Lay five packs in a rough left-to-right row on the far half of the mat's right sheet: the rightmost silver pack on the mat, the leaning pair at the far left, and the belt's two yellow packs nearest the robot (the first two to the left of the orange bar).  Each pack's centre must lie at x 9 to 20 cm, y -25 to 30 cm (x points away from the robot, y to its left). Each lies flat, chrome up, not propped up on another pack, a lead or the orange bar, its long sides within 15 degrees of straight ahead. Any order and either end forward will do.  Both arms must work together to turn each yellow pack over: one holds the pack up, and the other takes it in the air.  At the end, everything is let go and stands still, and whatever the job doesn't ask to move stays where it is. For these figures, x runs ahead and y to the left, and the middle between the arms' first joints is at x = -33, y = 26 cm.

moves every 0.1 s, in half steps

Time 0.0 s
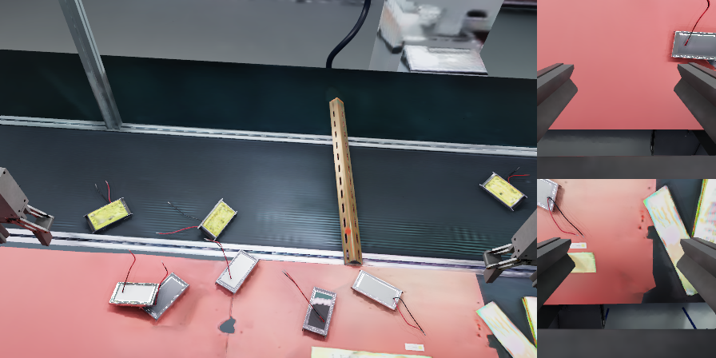C550 R615689343499600500599501490076e645654300 L377686364500600502600500493075e346655326

R492506505500496500500e498502500
R475526516500484502500e494506500
R448548532502466506500e488510501
R425570544502454506500e482512503
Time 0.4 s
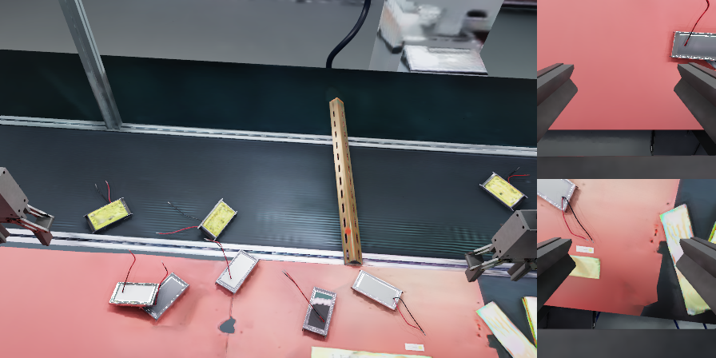C550 R606696348496600501600504509075e643655301 L377686364500600502600500493075e346655326

R409586549504446506500e477514508
R396598550507440508500e474516506
R393608542509436507500e474514506
R396610536510438505500e474514506
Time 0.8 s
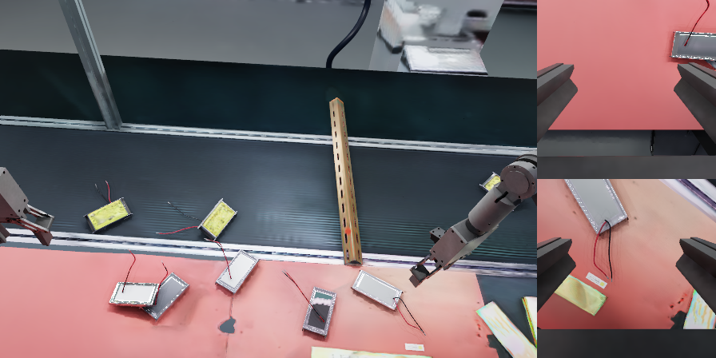C550 R583716360489599505584506554075e637658303 L377686364500600502600500493075e346655326

R406608527510442503500e475512508
R419600520512446501500e479510508
R439586515510456501500e482508505
R459566509508468499500e486506503
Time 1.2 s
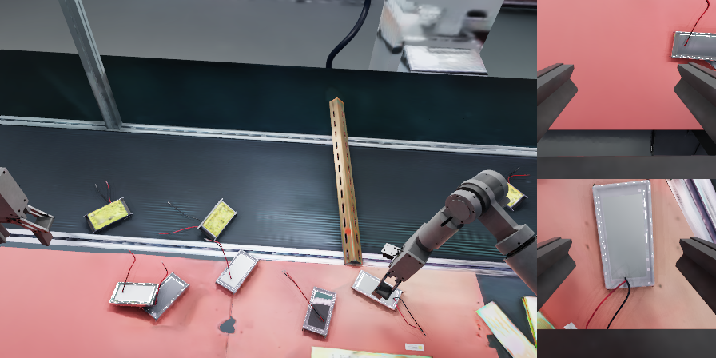C550 R566735365485598509558501582075e632660305 L377686364500600502600500493075e346655326

R480542502504482498500e494502502
R496518496e500502500
R504508496
R506508494
